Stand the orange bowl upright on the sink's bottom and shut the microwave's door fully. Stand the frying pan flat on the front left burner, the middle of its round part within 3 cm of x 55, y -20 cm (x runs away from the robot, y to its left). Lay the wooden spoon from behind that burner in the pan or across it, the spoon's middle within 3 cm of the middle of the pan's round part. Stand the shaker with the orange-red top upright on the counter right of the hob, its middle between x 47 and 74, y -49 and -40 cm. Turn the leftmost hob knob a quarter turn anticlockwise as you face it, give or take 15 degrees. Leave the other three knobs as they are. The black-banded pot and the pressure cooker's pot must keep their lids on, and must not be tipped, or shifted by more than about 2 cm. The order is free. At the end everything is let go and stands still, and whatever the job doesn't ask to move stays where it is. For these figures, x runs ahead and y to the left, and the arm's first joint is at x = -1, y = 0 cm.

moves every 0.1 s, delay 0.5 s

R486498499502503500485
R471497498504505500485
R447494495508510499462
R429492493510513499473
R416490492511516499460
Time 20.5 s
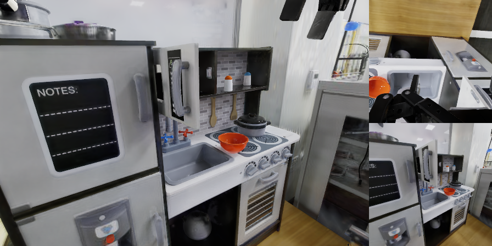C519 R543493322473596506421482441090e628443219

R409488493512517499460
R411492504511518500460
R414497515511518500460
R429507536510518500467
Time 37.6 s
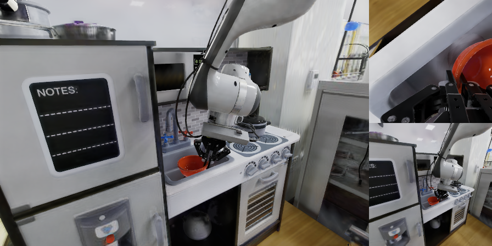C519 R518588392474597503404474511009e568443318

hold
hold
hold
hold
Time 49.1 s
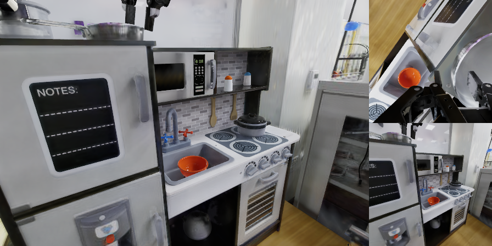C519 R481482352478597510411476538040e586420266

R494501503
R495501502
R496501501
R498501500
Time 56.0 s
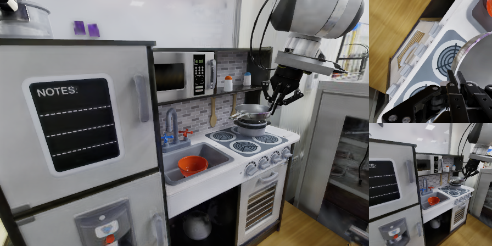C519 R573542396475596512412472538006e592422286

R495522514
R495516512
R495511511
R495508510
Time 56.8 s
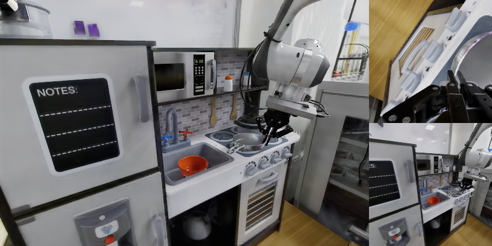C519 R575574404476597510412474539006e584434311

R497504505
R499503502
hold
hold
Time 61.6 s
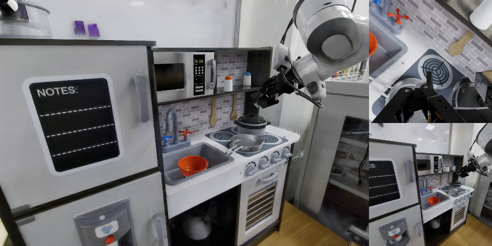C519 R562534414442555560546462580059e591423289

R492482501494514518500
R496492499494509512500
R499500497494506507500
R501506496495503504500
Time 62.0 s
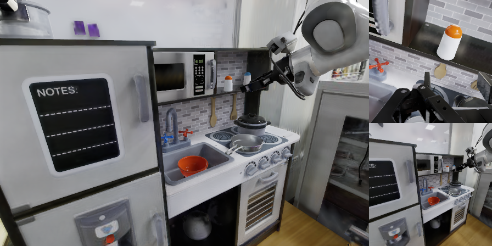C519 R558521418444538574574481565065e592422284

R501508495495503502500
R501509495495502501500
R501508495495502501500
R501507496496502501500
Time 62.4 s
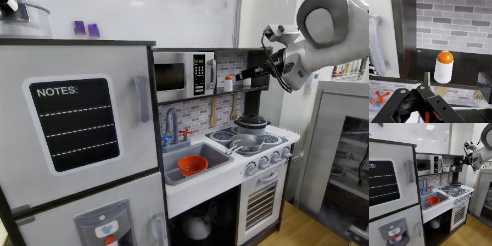C519 R555513420448529580583495555065e592421281

R501505498497501500500
R502503499
R502501500
R502500501
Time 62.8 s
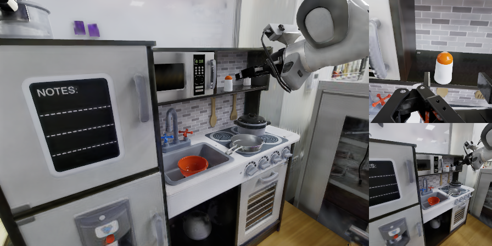C519 R555513419449529581584498554065e592421281

R502499501
hold
hold
hold
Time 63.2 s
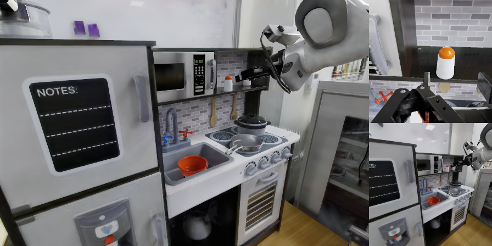C519 R555515418449531580585500553065e592421281

hold
hold
R491503510
R484507519
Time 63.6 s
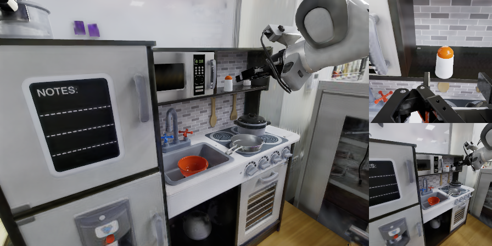C519 R555515419450531580585500553065e592421281

R477511530
R473517539
R476519539
R480520535
R485517530
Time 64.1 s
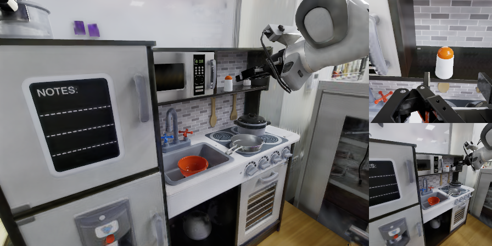C519 R555515419449531580585500553065e591421281

R488514526
R492510520500502499483
R494508515501502499483
R496507511501502499486
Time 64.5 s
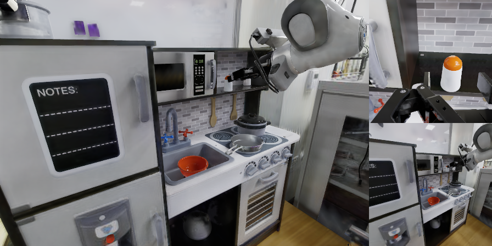C519 R549516425448531580584501555065e589423288

R496506508
R496506508
R496505508
R497506507
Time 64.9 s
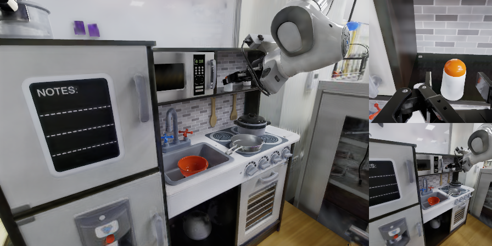C519 R546518430448531579584501555056e587424293

R499505505
R501503504
R502501502
R502499500
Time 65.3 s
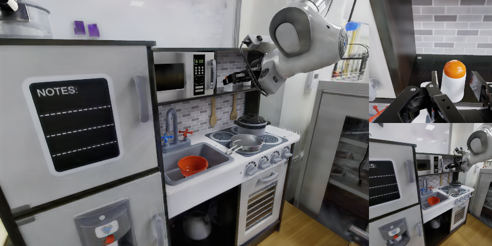C519 R546519431448531580584502554048e586425294

R501498499500500500460
R501498498500500500460
R500498498500500500460
R500498498500500500467
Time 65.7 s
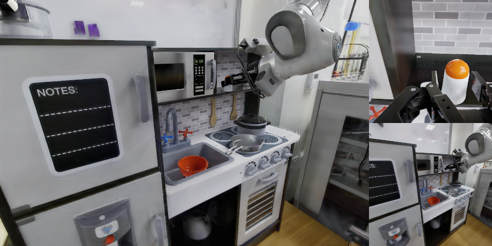C519 R545520433449531580585500553048e585426296

R500498498500500500469
R500498498500500500469
R500498498500500500469
R500498498
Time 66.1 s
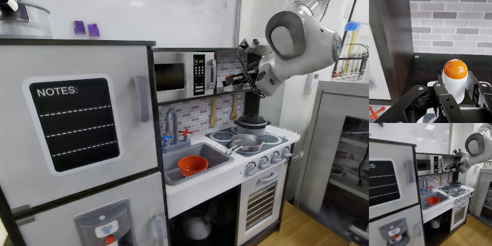C519 R545521433450531581585500553033e585426297

R500498498
R500498498
hold
R503491494
R506484489
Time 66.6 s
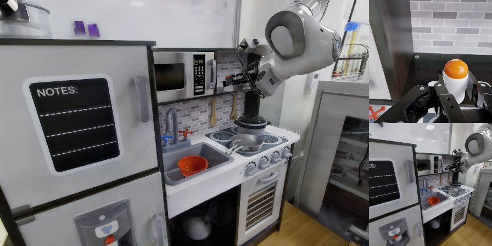C519 R545521433450531581585500553032e585426297

R511481481
R515482474
R512488476
R508494482
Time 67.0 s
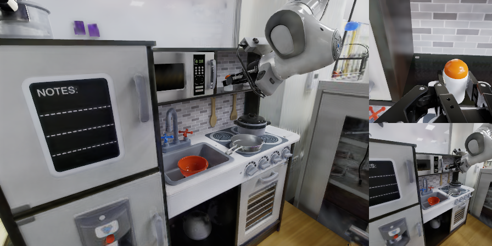C519 R545520433450531581585499553032e586425296

R503499488498498501490
R501502493498498501490
R500503495498498501490
R500503496498498501490
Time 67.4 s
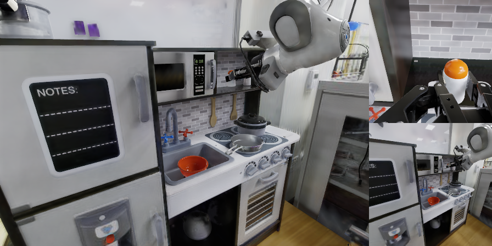C519 R548515430451531582586498552032e587424291

R500502497
hold
hold
hold
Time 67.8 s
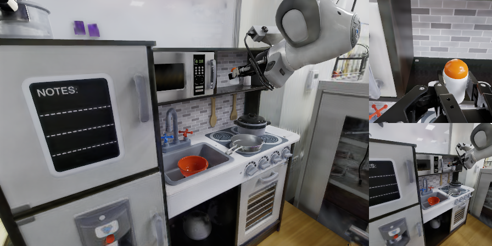C519 R549513427451531582586498552032e588423288

hold
hold
hold
hold
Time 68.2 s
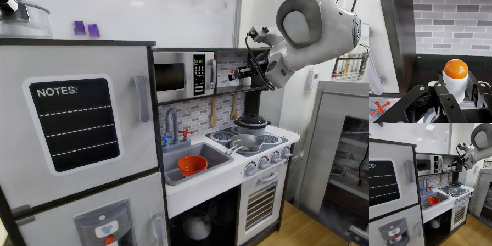C519 R549514426450532580585500553032e588423288

hold
R512501499
R526502498500502500490
R550504497500504500490
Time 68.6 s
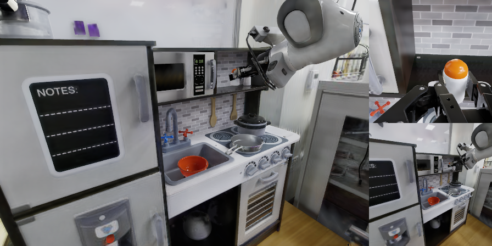C519 R550514426450532581585500553032e589422287

R566505497501506501490
R577514501501507501490
R579523506501508501490
R573537514500508501490
R566549523500508500490
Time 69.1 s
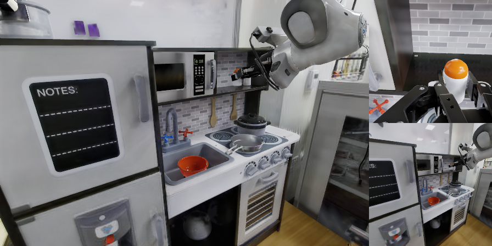C519 R552515426450532580585500553032e589422287

R561560531499507499490
R560567538499507497490
R559570544500507496490
R559573547501507495490
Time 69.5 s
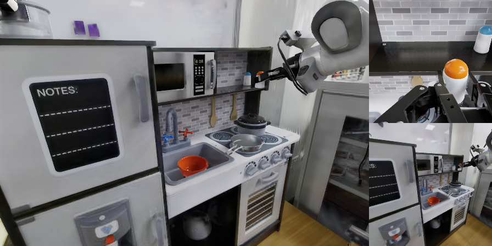C519 R573517426456531584588500547032e593422286

R548578546501508495490
R538582544501508495490
R523577536501506495490
R514570529502504495490
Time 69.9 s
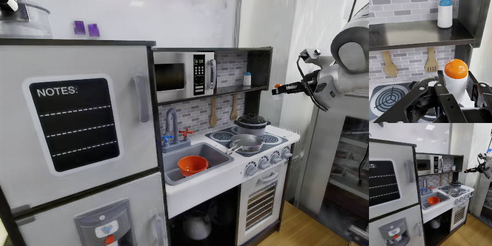C519 R595532429462531587592504539032e595427299

R509553523502503495490
R508538519502502495490
R508527516502502495490
R507520515502502495490
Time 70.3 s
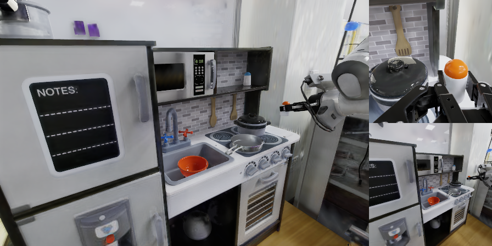C519 R608552437468531589595504532032e597437316

R507514513503502496490
R506511512503502496490
R507509511502502496490
R507507510502502495490
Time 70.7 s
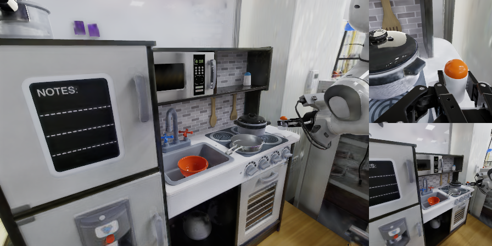C519 R609568440469532589595504531032e597447327

R506507510502502495490
R506507510502502495490
R505507508501501496490
R503507506
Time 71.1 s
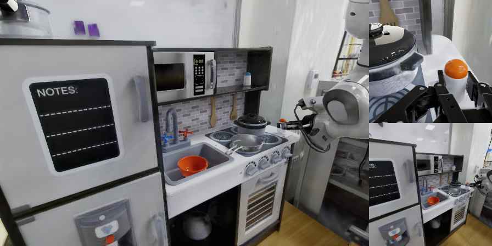C519 R609570441469532590595505531032e597450329

R502505503
R502502502
hold
hold
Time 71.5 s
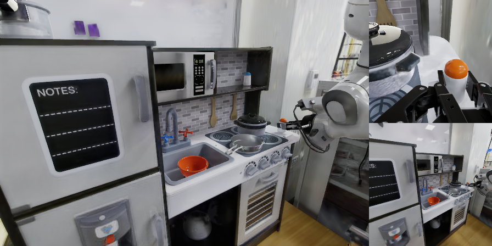C519 R610571442471531590595502530032e597451330

R500498499
R499498498
R499498498
R499498498
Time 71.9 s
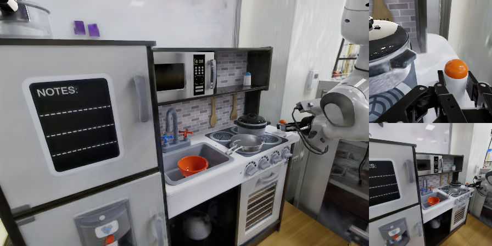C519 R611572444471531591595500530032e597452331

R499498498
R499498498
R499498498
R499498498500500500523
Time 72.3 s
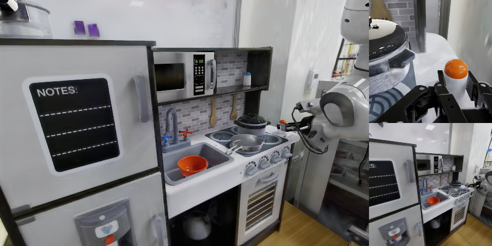C519 R611573444472532591595500530032e597453331

R500498498500500500523
R500498498500500500523
R500499498500500500514
R500499497
R500500497
R500500498
hold
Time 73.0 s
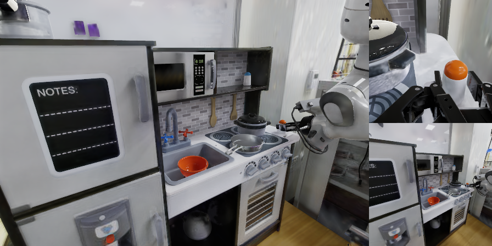C519 R611572444472532591595500530045e597452331

hold
hold
hold
hold
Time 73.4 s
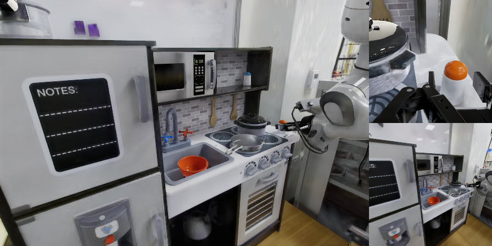C519 R611572444472532591595500530055e597452331

R503493490
R506486480
R503473471501499501500
R498461467502498501500
R480445468504496502494
R465433471506494502494
R444435474507493503493
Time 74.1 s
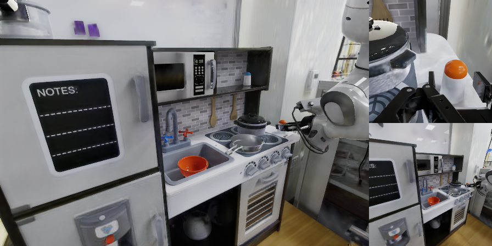C519 R612572443472532591596500529055e597451330

R428441475508492503500
R416462478507492503500
R412480482507493503500
R411495488507494503500
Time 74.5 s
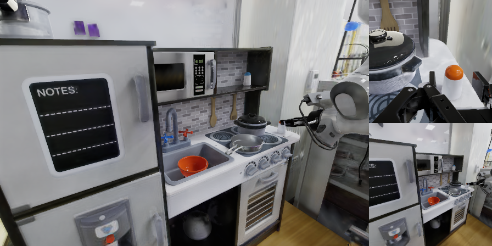C519 R611562436472531591596500529050e597443322

R412504494507494504500
R416508508507495504500
R420511522507495503500
R429515541507495503494
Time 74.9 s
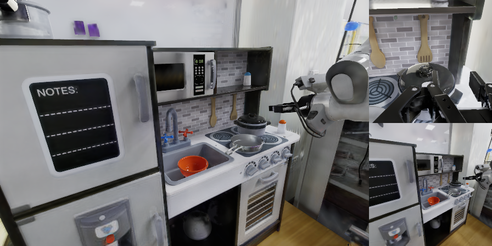C519 R591546430464523590593500537045e594433310

R436517557507495503494
R449519564506497503495
R458520564505498502500e486546547
R469519556503499501500e491541540
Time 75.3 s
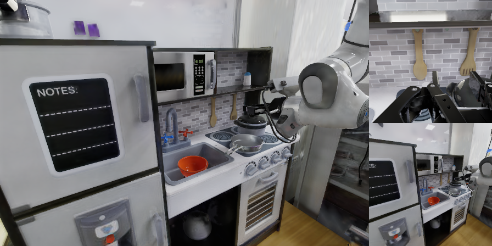C519 R566544427458517589590501543045e588432309

R477518548
R487515539
R491513531
R493512526
